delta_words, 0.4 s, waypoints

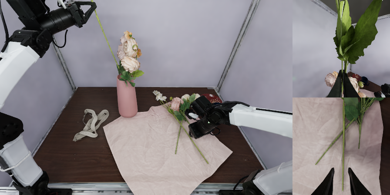R 239 575 411, -13 94 31, 92 -1 40, 33. L -191 66 585, 76 -26 60, 62 0 -79, 2. Camera 667, 0 64 77, 100 -1 0

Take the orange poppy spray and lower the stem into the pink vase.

R right 3 down 40 away 8 tipnear 1 cw 2 L right 16 down 49 near 4 tipnear 1 cw 1 tipleft 1 close 2
